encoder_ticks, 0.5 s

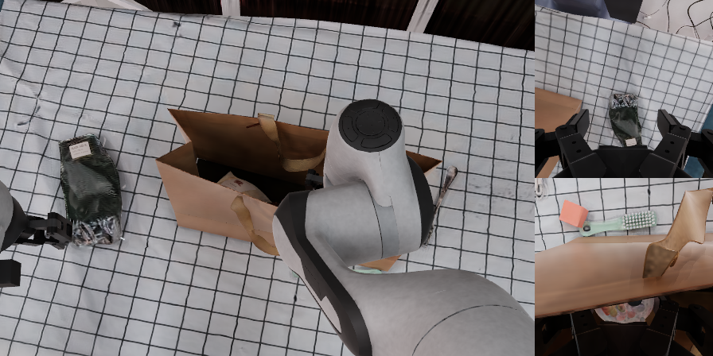R joints 8 5 10 -135 -5 139 162, 486 -100 167, 1 -4 -100, 9 99 -4, 60. L joints -63 -80 50 -147 50 79 84, 315 318 329, 0 -1 -100, -23 97 -1, 76. Camera 207 -17 1111, 30 5 -95, 17 -99 0
2138,2101,2160,517,1987,3627,3895,60,1333,1137,2615,372,2618,2944,3001,76

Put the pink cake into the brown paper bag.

2138,2133,2157,521,1967,3652,3920,21,1333,1137,2615,372,2618,2944,3001,76
